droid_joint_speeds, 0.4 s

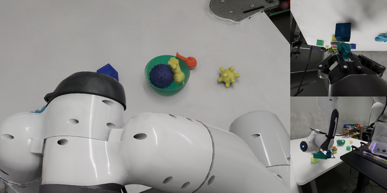R joints 74 53 -19 -110 -44 116 149, 417 266 107, 46 -77 -44, 84 54 -7, 35. Camera -180 300 1135, 53 -21 -82, -37 -93 0

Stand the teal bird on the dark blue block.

[-0.01, 0.00, 0.01, 0.00, 0.00, 0.00, 0.01, 1.00]
